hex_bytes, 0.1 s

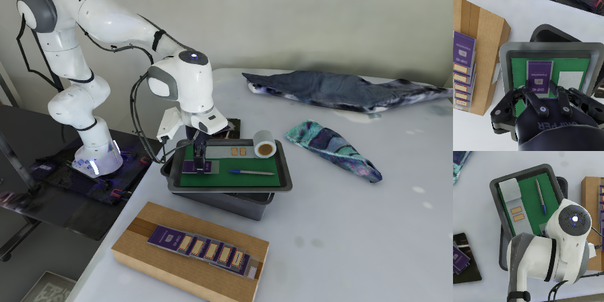R -77 566 617, -1 100 -1, 0 1 100, 56. Camera 714, 0 64 77, 100 0 0

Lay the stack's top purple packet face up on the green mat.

8007FA81A8097F98008AE
